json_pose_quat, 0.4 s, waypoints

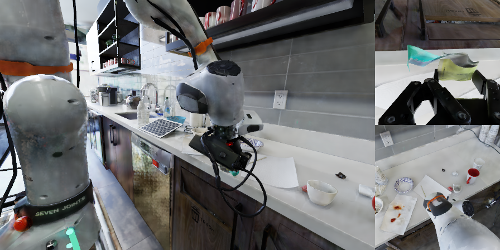R 446 -148 46, 47 19 -86, -10 98 16, 58. Camera 17 -424 289, 63 75 -21, 77 -64 3
{"arm": {"position": [0.446, -0.148, 0.046], "rotation": [0.245, -0.027, 0.965, 0.090], "gripper": 0.058}}

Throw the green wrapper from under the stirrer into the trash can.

{"arm": {"position": [0.397, -0.119, 0.011], "rotation": [0.281, -0.016, 0.949, 0.142], "gripper": 0.048}}
